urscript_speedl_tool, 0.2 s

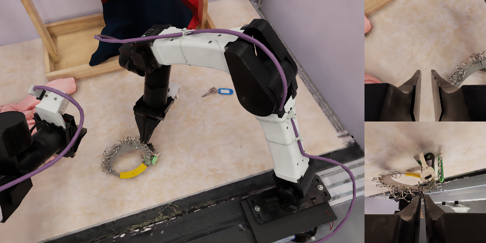R -97 638 343, -15 92 -36, 93 0 -37, 6. L -254 595 342, 33 41 85, 93 0 -36, 16. Camera 724, -1 85 52, 100 1 0

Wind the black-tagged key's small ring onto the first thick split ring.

speedl(in_tool([-0.008, -0.013, -0.011, -0.05, 0.67, -0.19]), a=5) # right
rq_move(255) # right
speedl(in_tool([0.001, -0.022, -0.005, 0.10, -0.59, -0.33]), a=5) # left
rq_move(210) # left
